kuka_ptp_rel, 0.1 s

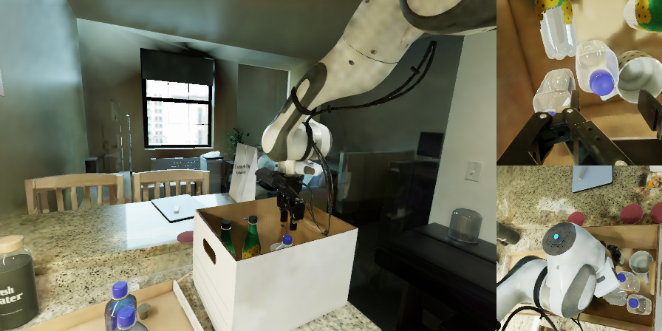R joints 44 17 -44 -125 18 137 89, 552 10 226, 0 0 -100, 99 -17 0, 60. Camera -7 479 549, 86 -48 -19, -48 -87 4

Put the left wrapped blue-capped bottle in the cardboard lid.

PTP_REL {A1 -0.52, A2 0.89, A3 0.68, A4 -0.16, A5 1.05, A6 0.84, A7 -0.70}
GRIP(60.0)
